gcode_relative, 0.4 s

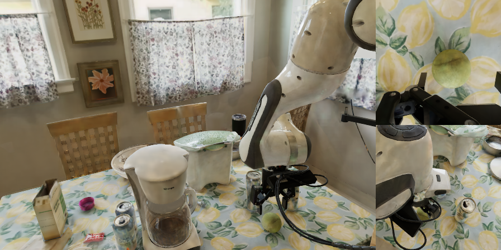R 402 -102 93, -4 5 -100, 58 81 1, 88. Camera 153 554 679, 63 -68 -36, -75 -66 -6

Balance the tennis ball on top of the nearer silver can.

G91 G1 X0.1 Y0.6 Z0.7
